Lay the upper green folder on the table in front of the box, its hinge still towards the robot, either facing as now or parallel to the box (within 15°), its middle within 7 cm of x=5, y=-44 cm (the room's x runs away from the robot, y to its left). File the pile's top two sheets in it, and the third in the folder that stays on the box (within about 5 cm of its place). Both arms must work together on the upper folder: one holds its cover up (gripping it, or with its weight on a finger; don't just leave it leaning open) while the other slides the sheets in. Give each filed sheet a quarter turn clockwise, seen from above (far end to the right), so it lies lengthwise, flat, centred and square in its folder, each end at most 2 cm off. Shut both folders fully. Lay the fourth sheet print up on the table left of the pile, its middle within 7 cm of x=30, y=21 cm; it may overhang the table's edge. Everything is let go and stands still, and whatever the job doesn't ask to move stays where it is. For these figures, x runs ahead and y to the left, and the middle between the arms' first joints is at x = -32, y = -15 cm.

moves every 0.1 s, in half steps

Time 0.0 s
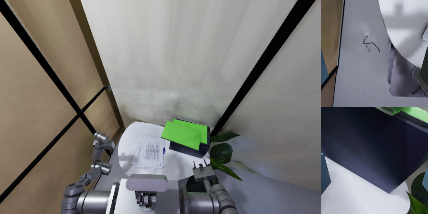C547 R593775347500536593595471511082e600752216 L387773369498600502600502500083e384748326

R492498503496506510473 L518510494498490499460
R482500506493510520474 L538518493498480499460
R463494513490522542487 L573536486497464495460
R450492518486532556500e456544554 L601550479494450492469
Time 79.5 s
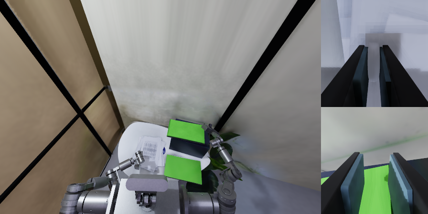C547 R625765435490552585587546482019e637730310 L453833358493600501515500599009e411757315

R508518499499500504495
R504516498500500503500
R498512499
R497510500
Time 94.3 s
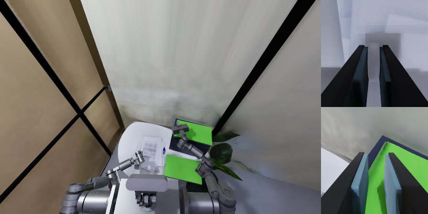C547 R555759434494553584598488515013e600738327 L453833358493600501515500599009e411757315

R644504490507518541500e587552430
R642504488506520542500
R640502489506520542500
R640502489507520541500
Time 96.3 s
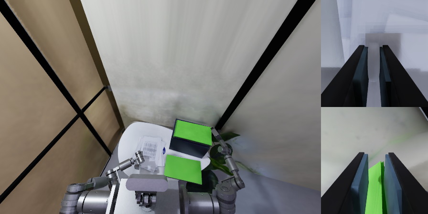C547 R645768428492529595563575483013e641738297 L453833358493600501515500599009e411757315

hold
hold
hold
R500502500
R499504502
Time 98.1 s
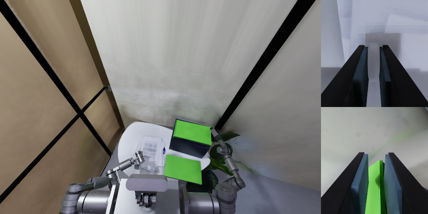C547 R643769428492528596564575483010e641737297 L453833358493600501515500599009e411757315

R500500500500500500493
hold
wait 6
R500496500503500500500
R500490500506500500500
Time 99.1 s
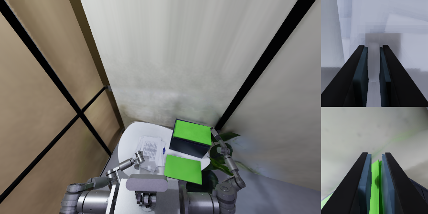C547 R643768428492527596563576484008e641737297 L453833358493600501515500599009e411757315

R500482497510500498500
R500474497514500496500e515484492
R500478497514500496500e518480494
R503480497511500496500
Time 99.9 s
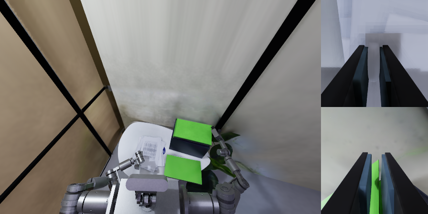C547 R643761428492516598566575493007e644733295 L453833358493600501515500599009e411757315

hold
hold
hold
hold
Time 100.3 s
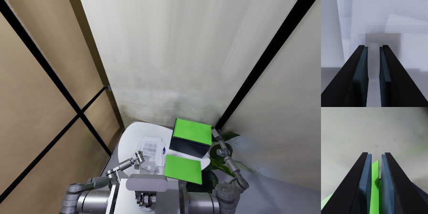C547 R643762428492516598566575493007e644734295 L453833358493600501515500599009e411757315

R500488497507500498500 L500492500
R501476496514500496500 L500484500
R498464490522500496500 L479474509503514500493
R493452486529500494500 L457466516504526498493
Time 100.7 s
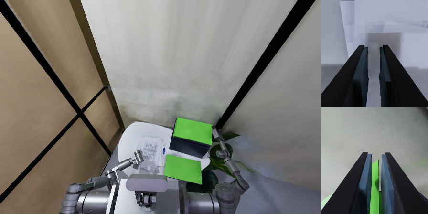C547 R643755426492503600568573503007e644735293 L450828359494600502522499598009e407758316

R490444478533500492500 L432478523507538498493
R487440473538500490500 L420492528507550498493
R483440464540500490500 L419498536507552498493e420506494
R481440457542500488500 L425498544508550497493e430502492
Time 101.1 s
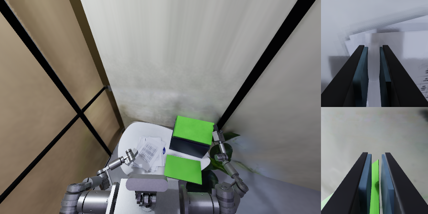C547 R640741420491474596573564524007e643739290 L435826366498600509556493582009e391758317

R481442449545500488500 L436500543507550495493
R478442443547500488500e471534496 L440500548507550495493
R474448438547500488500e467536501 L449500553507550495493
R474454432547500488500 L454500553505550494493
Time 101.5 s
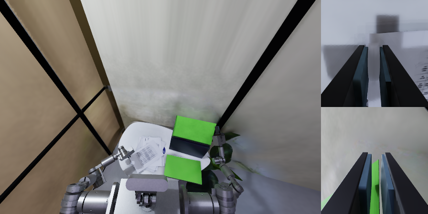C547 R636728406488442581579544543007e637744291 L425826376508599513583487554009e378754320

R474462430546500487500 L463504552504550493493e469474521
R472468425547500488500 L470506553504550493493e483474522
R471478427545500488500 L482516548504546493493
R471486430542498488500 L486524546502542494493
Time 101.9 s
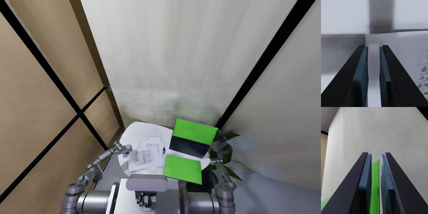C547 R631721389482419555582518554007e628748297 L419829386518598510596480519009e374748325

R474492432540498490500 L494522529501526496493
R474498435538500490500 L501516517501510498493
R473500442531502492500 L502510504500504500515
R484504476517500496500e449496546 L500502500500500500515
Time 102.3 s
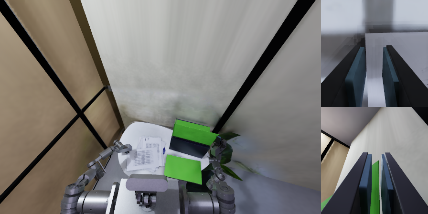C547 R626719376477409533584499555007e615749309 L419832389520598509597479511018e377746328

R487504473514500496500e474492536 L500500500500500500508
R491502479513500498500
R500504497e511482530
R503506503507496498500e523478528
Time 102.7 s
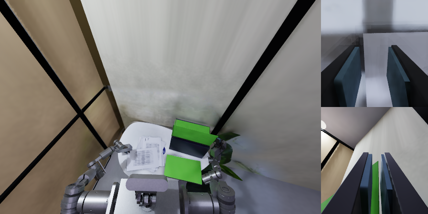C547 R624720373474408529583494555005e612748313 L419832389520598509597479511022e377746328

R501506498510496498500e534482519
R500502487510500501500e536488507
R504498490507500501500e531494501
R503502500e527496497
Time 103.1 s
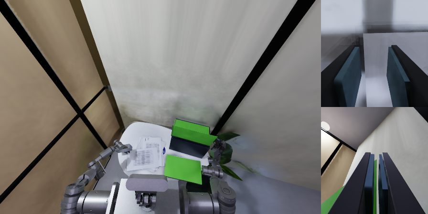C547 R623721371473407526583492556003e615747315 L419832389520598509597479511022e377746328

R500500500
R500500500
hold
hold
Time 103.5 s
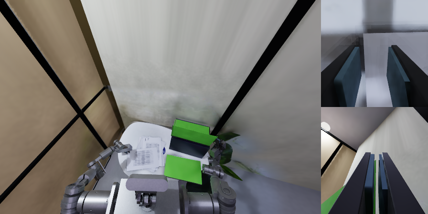C547 R623721371473407525582491556003e615747315 L419832389520598509597479511022e377746328

hold
hold
hold
hold
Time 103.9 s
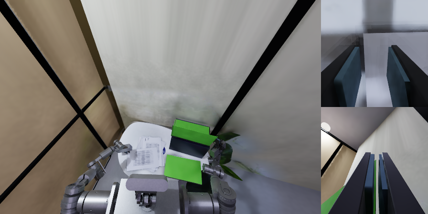C547 R623721371473407525582491556003e616746315 L419832389520598509597479511022e377746328

hold
hold
hold
hold
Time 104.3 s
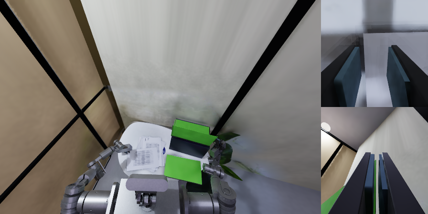C547 R623721371473407525582491556003e616746315 L419832389520598509597479511022e377746328

hold
hold
R500502506498500499514 L498488499
R500506513498500499514 L496476499
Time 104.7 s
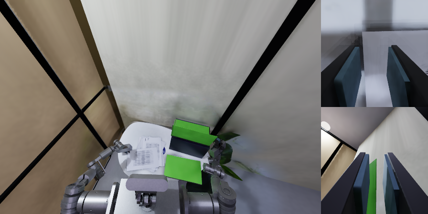C547 R623721372473407526582492556014e616748313 L419831389520598509597479511022e375746328

R492508501498504499509 L491456487499492502500
R486506485498506496500 L487440473497482500500
R478512470489508491506e456602377 L485456456496468502500
R467522450485510490505e460592362 L486476440495456503500
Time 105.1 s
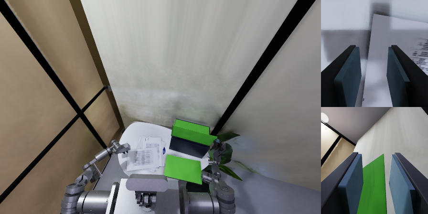C547 R621723369470410532585490551023e611759299 L417821382517598510593481530022e369747323

R472532441483516486506 L489484433493452502500
R472538441480518483500 L489484433492452503500
R477548438478522483508 L489484433492454503500
R480556435474522481506 L489484433493454502500e506538447
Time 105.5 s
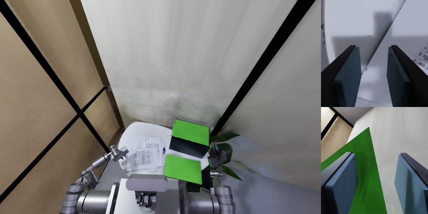C547 R615731357466420550590487541033e606768272 L414817368510599509577486562022e366754314

R483564437474522478509 L489484433493452502500e513540445
R486570440476524479507 L494484434493452502500
R491580447474524481509 L495488451494466500500
R492586451474524481506 L498492466497478500500
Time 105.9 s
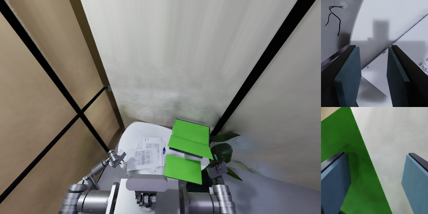C547 R612746345465436569594479527046e601769250 L412814356506600507555490583022e368760305

R495586464476522479500 L497496485499490502500
R495586472476520479500 L501500496
R497576482479518484500e456502475
R496566489482518487500e450506491
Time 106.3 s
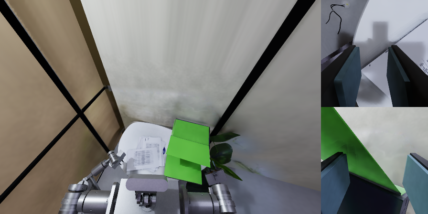C547 R611763340469453583594470518047e595767240 L411814355506600507553491584022e368760304

R498548499488514490500
R500536500489508491500
R500528500494504495500
R501526498e482510524
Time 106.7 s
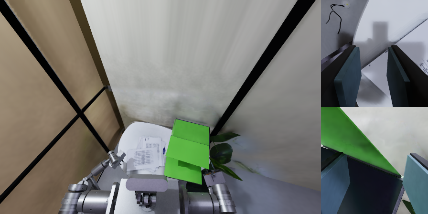C547 R610771340471460587593466515047e591768240 L411814355506600507553491584022e368760304

R501528498e482514532
R504528501
R502518501
R502506501
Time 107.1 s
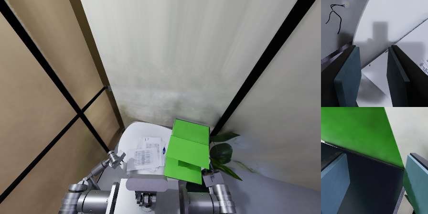C547 R610775340472460587593467515047e590769244 L411814355506600507553491584022e368760304

hold
hold
hold
R498516487500500500473
R493532475500500500473
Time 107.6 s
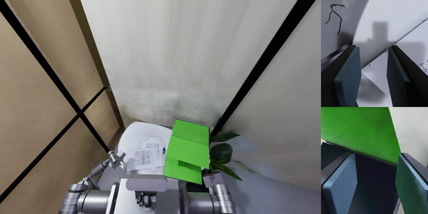C547 R610777338472459587593467515029e588769244 L411814355506600507553491584022e368760304

R459554477488500505487
R427570484477500509500e430496479
R397562506465500512500e396488471
R386548528457500516500
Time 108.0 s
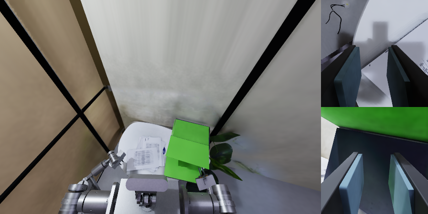C547 R594790338474476594595476520021e575767240 L411814355506600507553491584022e368760304

R375542532456500517500
R376542533453500518500
R376542533452502519500
R377540531453504518500
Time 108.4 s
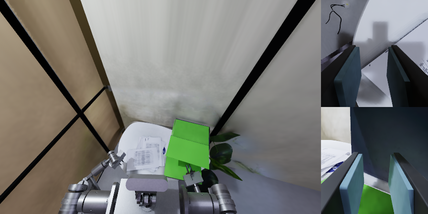C547 R568800346477508597597497523021e559760232 L411814355506600507553491584022e368760304

R371538526450502515500
R370538525449500514500
R370532522450500509500
R374528523449502504500
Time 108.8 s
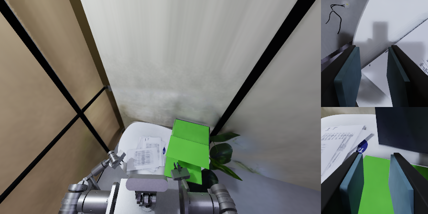C547 R542808353478542588597515518021e563759230 L411814355506600507553491584022e368760304

R371526521450500494500
R354534516445496487500e492544641
R344528518447496478500e413518652
R359516526457498470500
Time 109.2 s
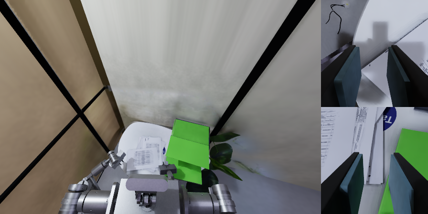C547 R515816355486574565599508512021e563766256 L411814355506600507553491584022e368760304

R401528538471500478500
R434542552486500485500e483482654
R475540542495500490500
R498522533502498494500
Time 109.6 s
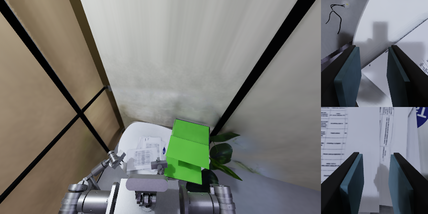C547 R502823363493582557599501512021e556763281 L411814355506600507553491584022e368760304

R502514513
R502502504e510500516
Re509500513
R505500504
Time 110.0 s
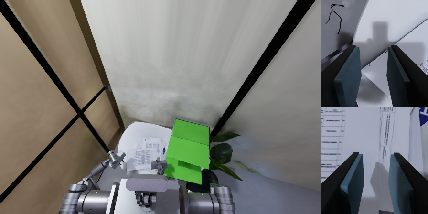C547 R502824364493582557599500512021e557762283 L411814355506600507553491584022e368760304

hold
hold
hold
hold
R499506504
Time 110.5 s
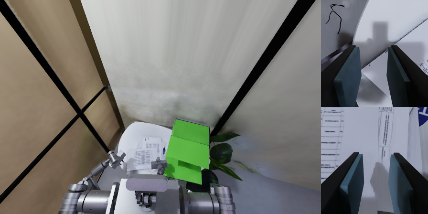C547 R502825364493582557599500512021e557762284 L411814355506600507553491584022e368760304

R498512511
R498520517
R499524520e510490540
R498522517e513490543
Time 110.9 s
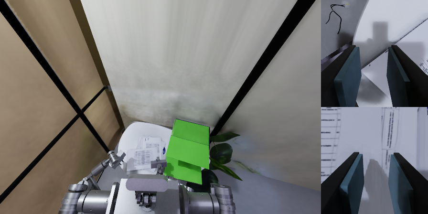C547 R501829367493582557599501511021e557761288 L411814355506600507553491584022e368760304

R501516520
R502514513
R501510508
R499504504e507496517
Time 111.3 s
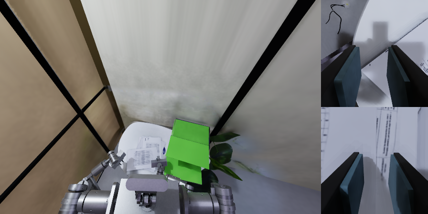C547 R502832369493582557599500512021e557760292 L411814355506600507553491584022e368760304

Re508498515
R503500503500498500479
R500500500500498500479
R500500500500500500492
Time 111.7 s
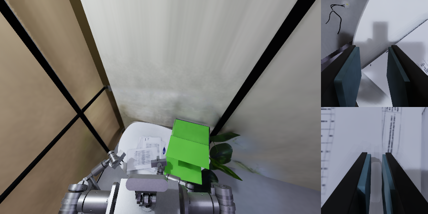C547 R501831370492582557599501512008e558760293 L411814355506600507553491584022e368760304

R498500499500500500492
R500500500500500500492
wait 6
R500490500
R502482501
